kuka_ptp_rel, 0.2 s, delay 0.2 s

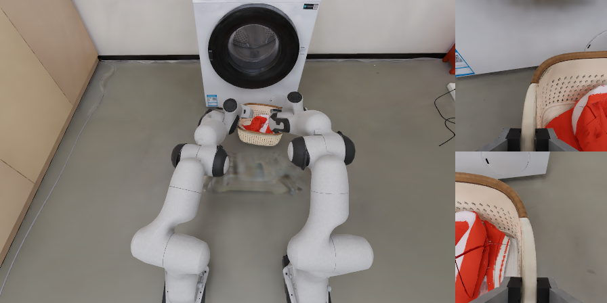R joints 1 54 0 -81 -7 153 63, 780 -247 191, 30 -6 -95, -19 -98 0, 11. L joints -12 68 -2 -62 10 166 35, 836 39 195, 57 -12 -82, -20 -98 0, 11. Camera -200 39 1307, 57 4 -82, 2 -100 -3

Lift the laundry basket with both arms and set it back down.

R: PTP_REL {A1 0.03, A2 0.83, A3 -0.06, A4 0.37, A5 0.00, A6 0.46, A7 0.05}
R: GRIP(0.0)
L: PTP_REL {A1 -0.08, A2 1.17, A3 0.08, A4 1.01, A5 -0.03, A6 0.15, A7 -0.06}
L: GRIP(0.0)
